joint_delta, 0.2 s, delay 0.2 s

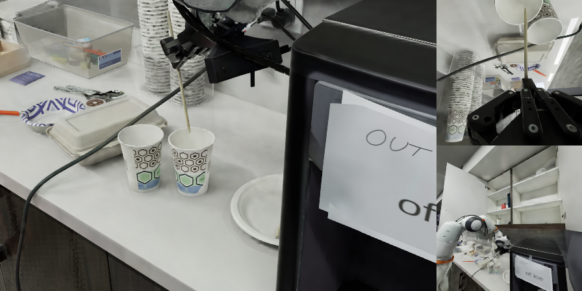R joints -34 15 35 -118 50 128 -112, 608 135 264, 15 71 -68, -98 22 1, 5. Camera -67 -542 636, 66 57 -50, 65 -76 0

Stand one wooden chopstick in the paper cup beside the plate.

R505540499494500535471495
